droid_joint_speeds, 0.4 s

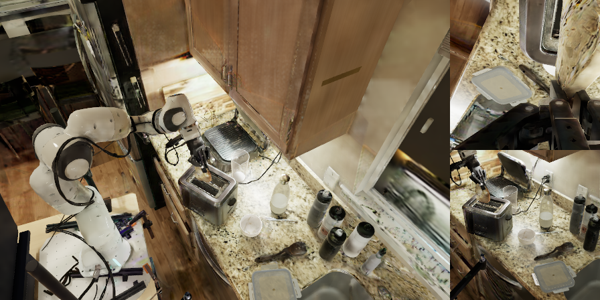R joints 12 -12 12 -130 -32 111 89, 471 84 323, 14 -50 -85, 80 57 -21, 11. Camera 258 -706 1340, 24 63 -74, 93 -36 0

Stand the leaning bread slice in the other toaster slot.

[-0.02, 0.10, 0.01, -0.12, -0.07, 0.18, 0.13, 0.87]
